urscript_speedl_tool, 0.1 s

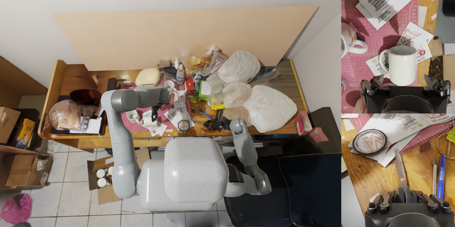R 255 1303 393, -53 81 26, 44 0 90, 37. L -150 1166 415, -25 96 -12, 5 -11 -99, 88. Camera 1320, -2 94 35, 100 2 0

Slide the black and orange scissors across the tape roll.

speedl(in_tool([0.124, -0.055, -0.028, 0.23, 0.12, -0.21]), a=5) # right
rq_move(255) # right
speedl(in_tool([0.000, 0.000, 0.000, 0.00, 0.00, 0.00]), a=5) # left
rq_move(0) # left
